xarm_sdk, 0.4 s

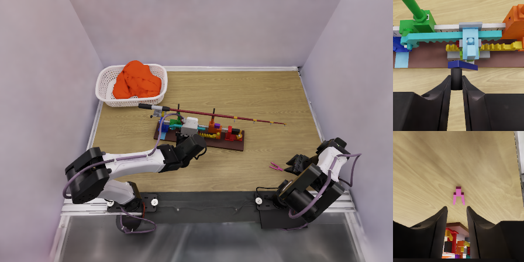R 130 -358 52, 10 12 -99, -87 50 -3, 28. L 241 76 108, 86 -12 -50, -16 -99 -4, 16. Camera -183 49 938, 49 -1 -87, -1 -100 1
right.set_servo_cartesian([130.4, -358.4, 52.2, -178.1, 8.7, -119.6])
right.set_gripper_position(274)
left.set_servo_cartesian([240.7, 75.8, 108.3, -175.2, -59.6, -13.3])
left.set_gripper_position(157)

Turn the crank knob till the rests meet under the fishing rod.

right.set_servo_cartesian([130.5, -358.5, 52.2, -178.1, 8.7, -119.7])
right.set_gripper_position(279)
left.set_servo_cartesian([236.8, 51.5, 113.4, -180.2, -60.1, -9.3])
left.set_gripper_position(124)
